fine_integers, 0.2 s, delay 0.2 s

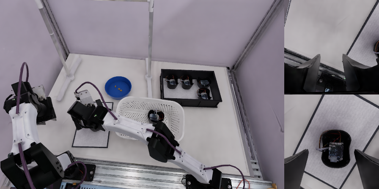R 236 269 93, 57 41 -71, 55 -83 -4, 84. L 187 440 140, 36 19 -91, 46 -89 0, 42. Camera -128 1 874, 56 3 -83, 9 -100 3
23553,26878,9266,-25884,-7540,-10384,8372,18737,43987,14045,-28946,-7023,-6099,4227

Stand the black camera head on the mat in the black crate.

24284,26586,8490,-26067,-7075,-10867,8440,18731,43977,14042,-28953,-7023,-6098,4140
